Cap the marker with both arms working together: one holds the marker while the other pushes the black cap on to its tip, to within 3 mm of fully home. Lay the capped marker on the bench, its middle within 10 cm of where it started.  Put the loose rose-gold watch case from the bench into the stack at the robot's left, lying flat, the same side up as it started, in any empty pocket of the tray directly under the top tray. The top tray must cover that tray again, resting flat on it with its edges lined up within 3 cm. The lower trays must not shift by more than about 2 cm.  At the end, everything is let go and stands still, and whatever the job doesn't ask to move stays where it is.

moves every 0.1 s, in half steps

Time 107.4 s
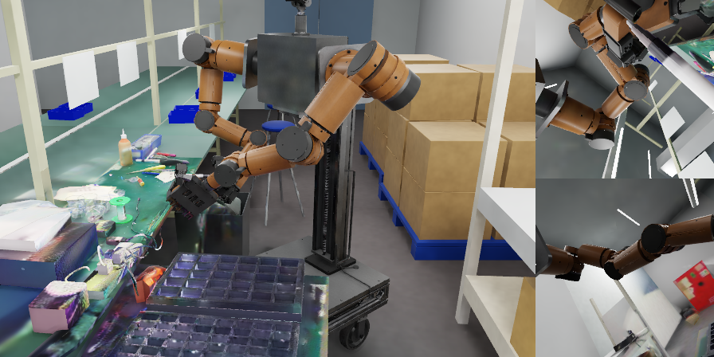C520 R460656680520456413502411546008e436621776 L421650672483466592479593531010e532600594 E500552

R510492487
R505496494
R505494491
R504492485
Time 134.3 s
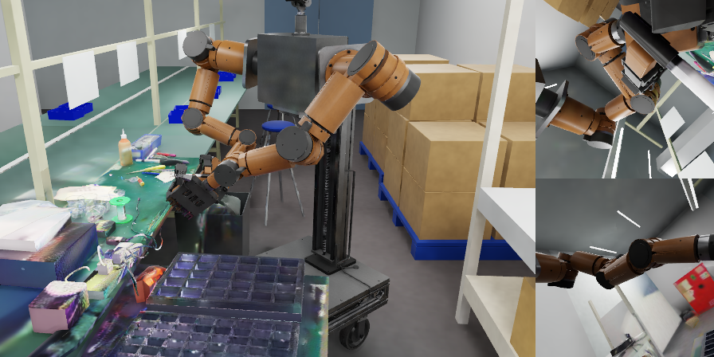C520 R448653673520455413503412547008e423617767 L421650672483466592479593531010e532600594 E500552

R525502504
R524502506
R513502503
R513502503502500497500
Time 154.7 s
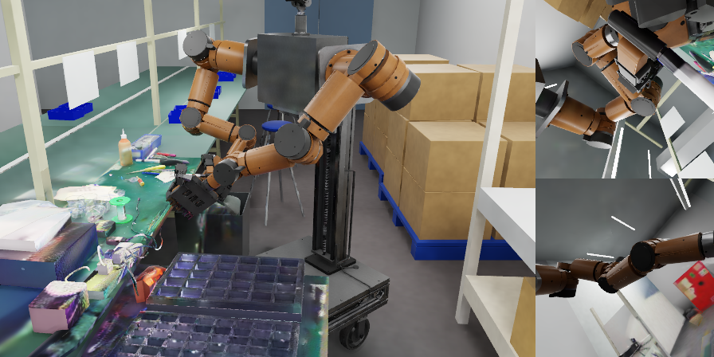C520 R450652674517455412494411545008e421616765 L421650672483466592479593531010e531599594 E500552

hold
R498498499500500497500
R497498500502498494500
R497498500503498492500
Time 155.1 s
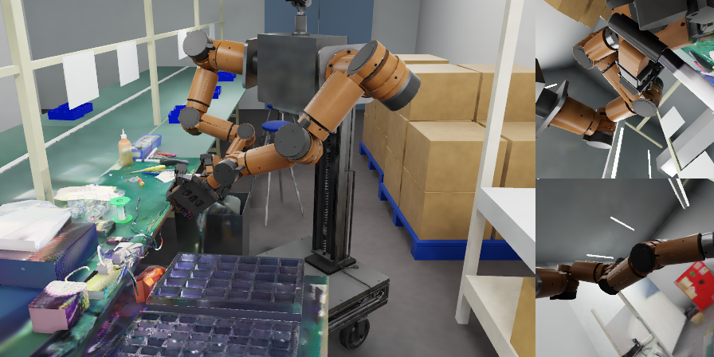C520 R450652674516456412491410544008e419616766 L421650672483466592479593531010e531599594 E500552

R497498498503500490500
R498500499501500488500
R497500500500500490500
R497502500501500498500
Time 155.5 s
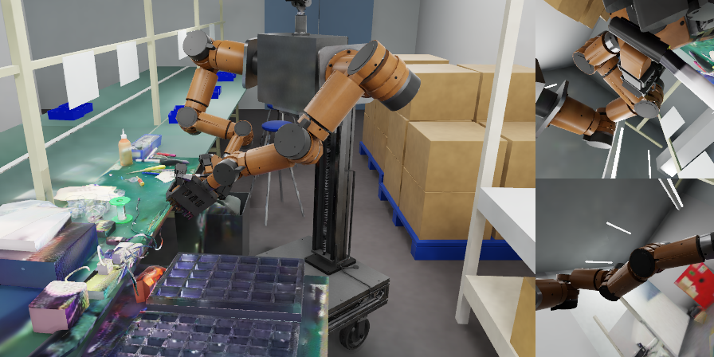C520 R450652674514456411486411543008e417616766 L421650672483466592479593531010e531599594 E500552

R498502499499500504500
R498502499497500508500
R497502500496502512500
R497500500499502512500
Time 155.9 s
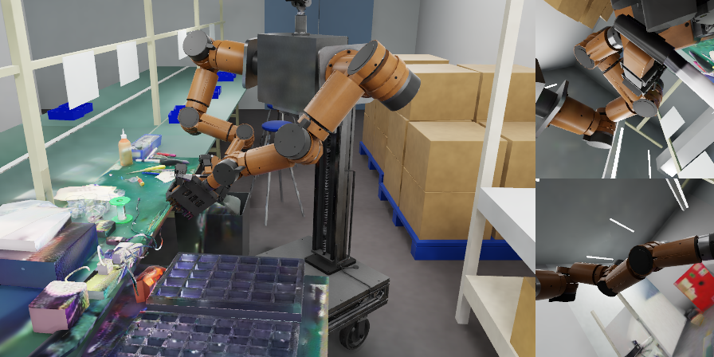C520 R449652674516455412493411544008e419616766 L421650672483466592479593531010e531599594 E500552

R498500499498500509500
hold
hold
hold
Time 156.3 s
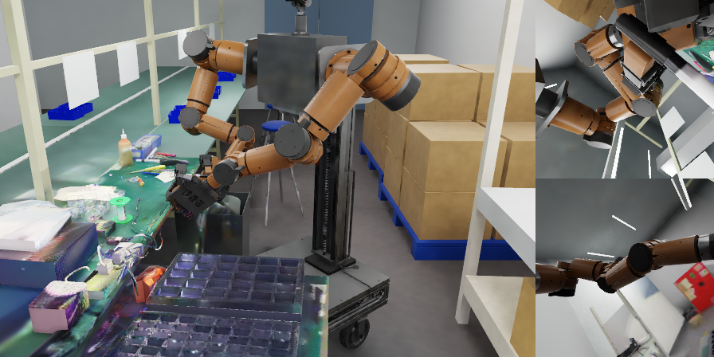C520 R449652674517455412495411545008e420616765 L421650672483466592479593531010e531599594 E500552

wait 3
R497500500499500504500
R494502498499500507500
R494502498499500507500
R493500499
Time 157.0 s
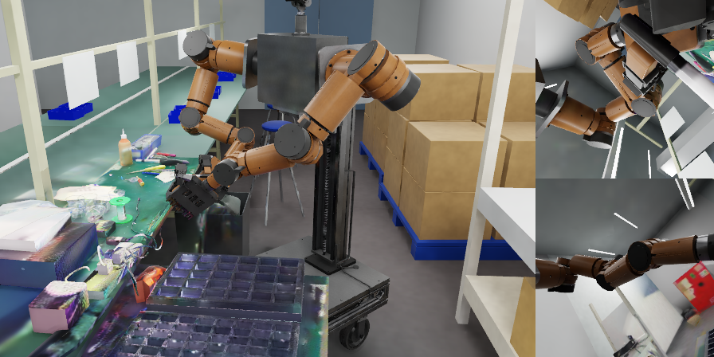C520 R447653673519455413499411545008e420616765 L421650672483466592479593531010e531599594 E500552

R496500499499500504500
R496500499
R496500499499500504500
R496500499
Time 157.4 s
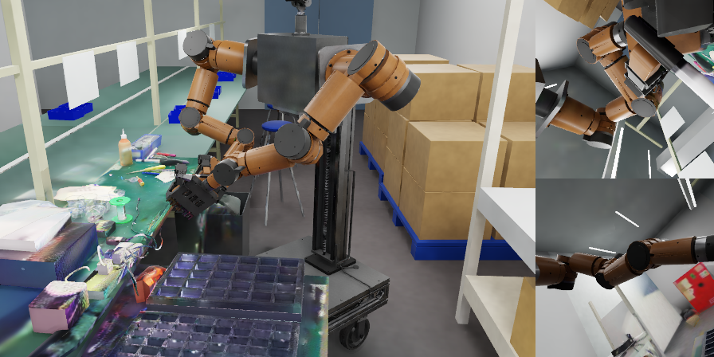C520 R447653673520455413501411546008e420616765 L421650672483466592479593531010e531599594 E500552

R497500500
R496500499
R496500499
R496498499
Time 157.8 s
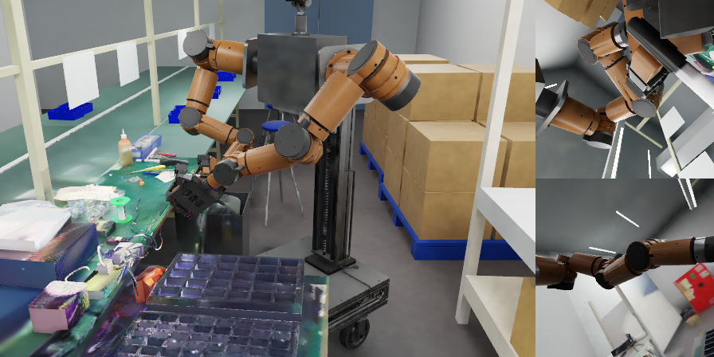C520 R446653673520455413501411546008e419616765 L421650672483466592479593531010e531599594 E500552

R496498499
R494500501
R494500501
R494500498
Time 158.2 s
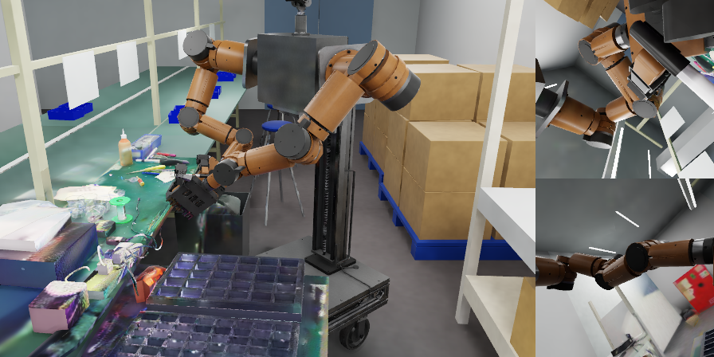C520 R445653673520455413501411546008e419616765 L421650672483466592479593531010e531599594 E500552

R496500499
hold
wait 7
R500500500512502501500
R500502500523502503500
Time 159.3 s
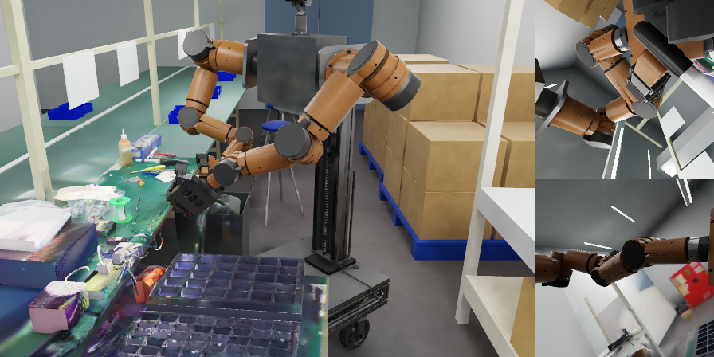C520 R444653673521462410503408540008e419615764 L421650672483466592479593531010e531599594 E500552

R500500500525504504500
R500498503525504504500
R502498501513502500500
hold
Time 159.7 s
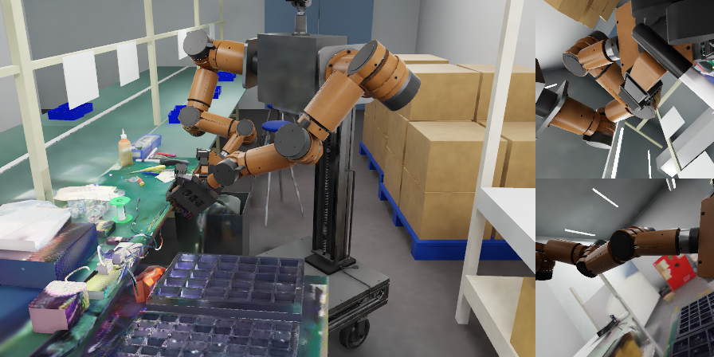C520 R444653673519474405505404527008e421614762 L421650672483466592479593531010e531599594 E500552

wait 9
R498500499
R496500499
R496500499
hold
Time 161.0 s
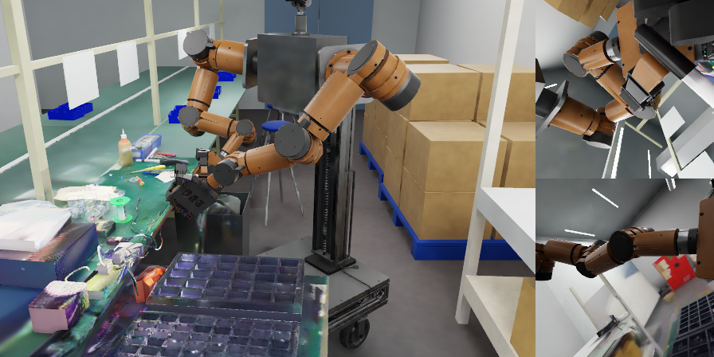C520 R444653673519475405505404527008e420614762 L421650672483466592479593531010e531599594 E500552

hold
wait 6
L500498500500500500523
L500496500500500500523
L501496498500500500506
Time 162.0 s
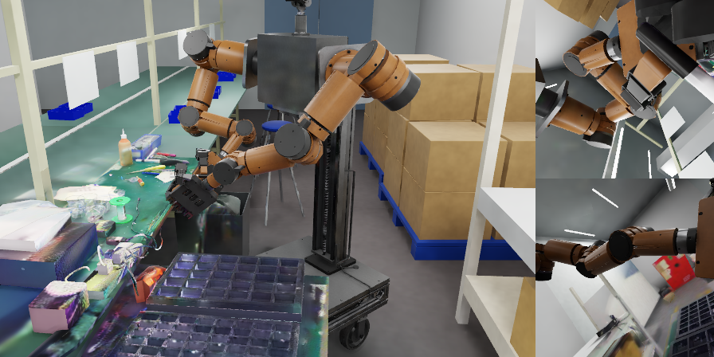C520 R444653673519475405505404527008e420614762 L421650672483466592479593531033e531599593 E500552

L501496498
R499498504 L502500494
R499496507 L501504488
R499496507 L503506487
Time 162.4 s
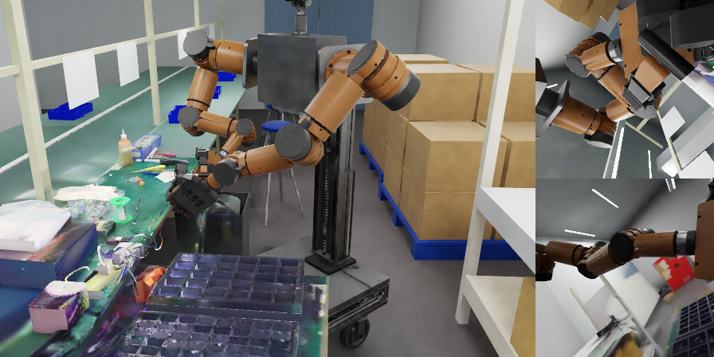C520 R443652674519474405505404527008e420615762 L421650670483466592479593531033e532599592 E500552

R499498507 L503504490
R499498507 L502504491
R499498507 L502504491
R501498506 L502502491
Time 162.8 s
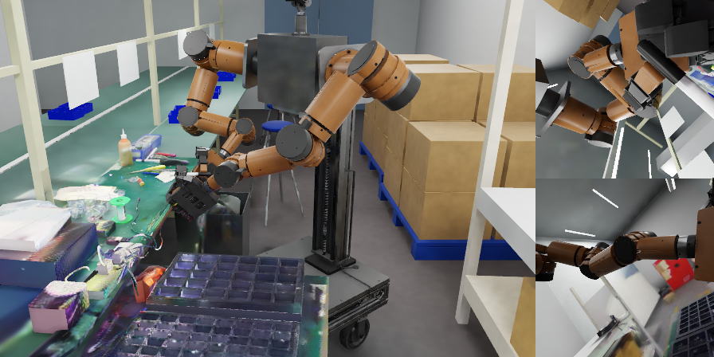C520 R443652675519474405505404527008e419615763 L422651668483466592479593531033e532600590 E500552

R499498504 L502502491
R499500504 L501502493
R499500504 L502502494
L501502496
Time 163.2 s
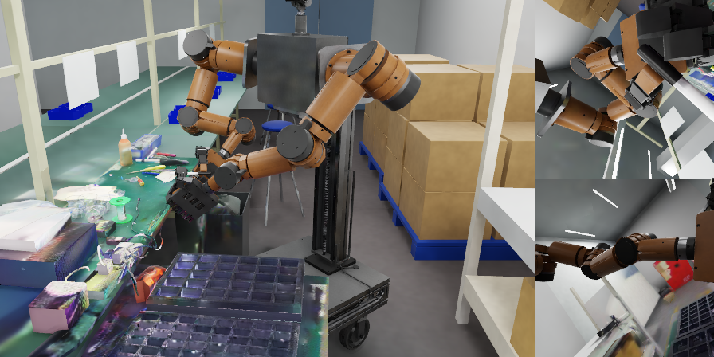C520 R443651676519474405505404527008e419615764 L422651667483466592479593531033e533600589 E500552

R500498503 L501502496
L501502496
R500500503 L501502496
R499500504 L501502496
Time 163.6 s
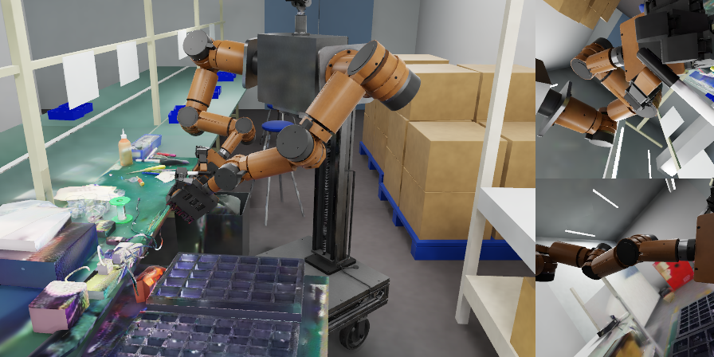C520 R443651677519474405505404527008e419615764 L422652666483466592479593531033e533600588 E500552

L501500496
R500498503e495496494 L501500496
R500498503 L501502496
R500498503 L501502496
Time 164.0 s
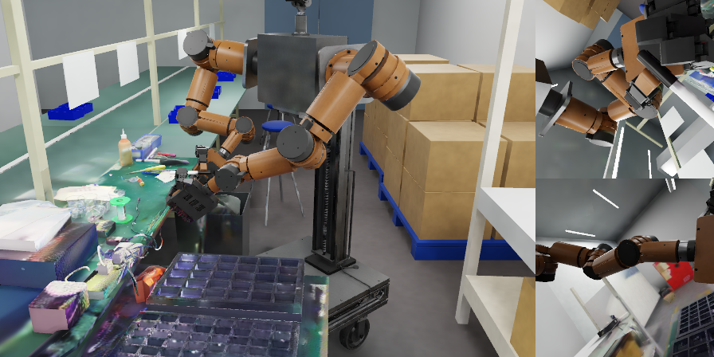C520 R443651678519474405505404527008e418615763 L422652665483466592479593531033e533600588 E500552

L501502496
R500500503 L501502496
L501502496
hold
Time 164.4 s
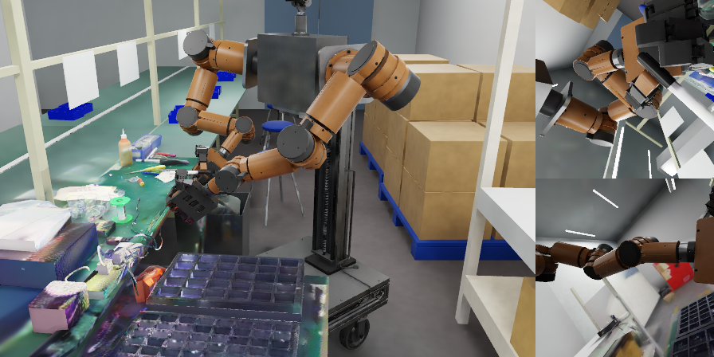C520 R443651678519475405505404527008e418615764 L422652664483466592479593531033e533600587 E500552

hold
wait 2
R500500500500498503500e499500502
Re499502504
R499500502502498504500e501504508
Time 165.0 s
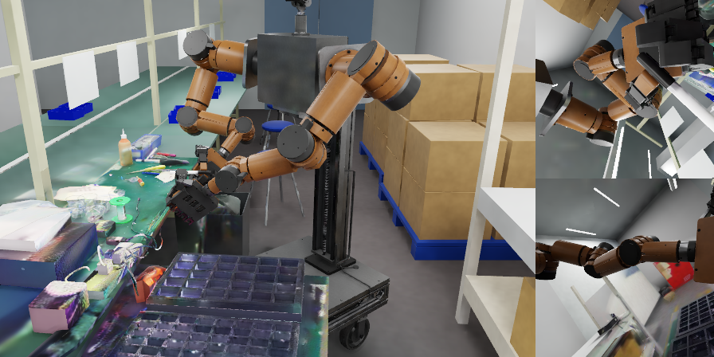C520 R443651678521475405506404527008e418615764 L423652664483466592479593531033e533600587 E500552

R499502502504494508500e501506516
R497504500507492511500e501508521
R495504504509492512500e503510525
R492504507507492513500e504510528
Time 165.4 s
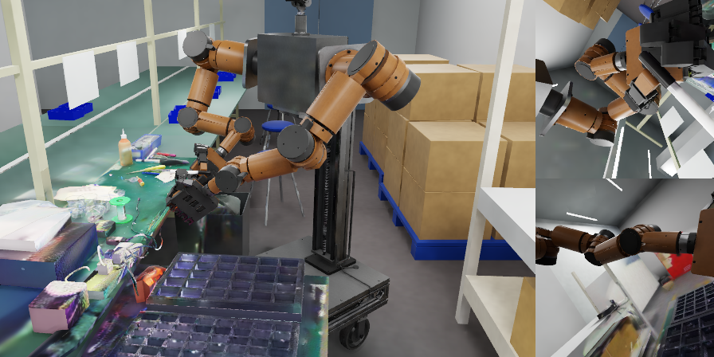C520 R442651678528482406513403522008e418617769 L423652664483466592479593531033e533600587 E500552

R488508509509490517500e504510531
R486512512513490520500e506512535
R483514515516492522500e509512537
R480518520519490525500e509510540
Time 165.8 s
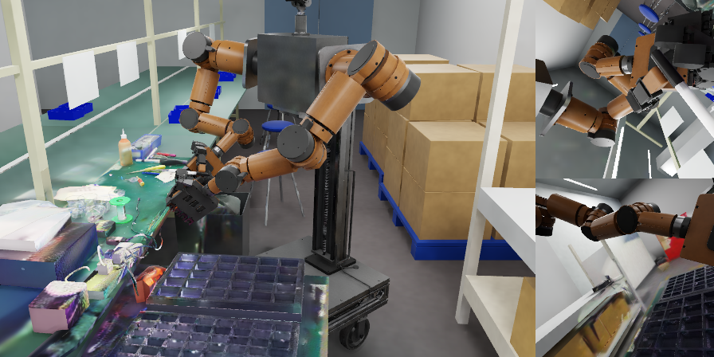C520 R439654681537498407527405513008e420619776 L423652664483466592479593531033e533600587 E500552

R478520526519490525500e507510543
R470524532522490527500e509510547
R466528537526490528500e511508549
R463530545528492529500e510506549
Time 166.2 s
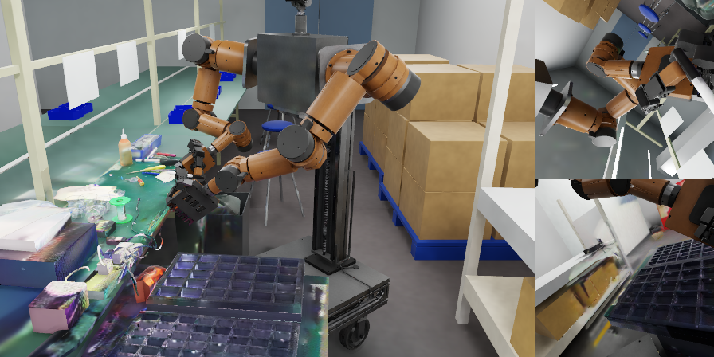C520 R433659688543523413546411499008e422621786 L423652664483466592479593531033e533600587 E500552

R461532551528492532500e510504549
R458534558533492533500e511502551
R454536566536494533500e512502553
R452534572536494533500e512500553
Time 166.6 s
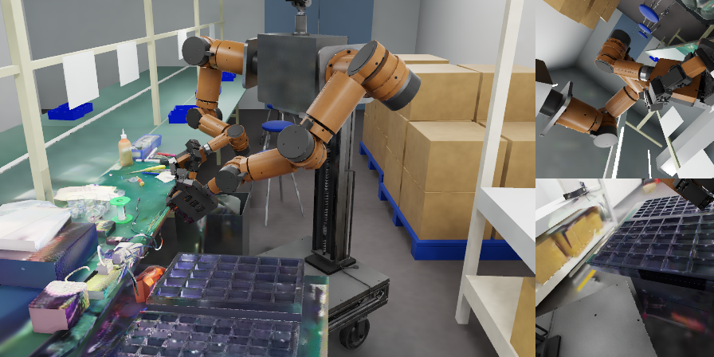C520 R424667701538555426568429481008e424621797 L423652664483466592479593531033e533600587 E500552

R451532576538494532500e511498551
R450530580540494531500e512496550
R451526583541496529500e510494549
R451522586541496529500e511492544
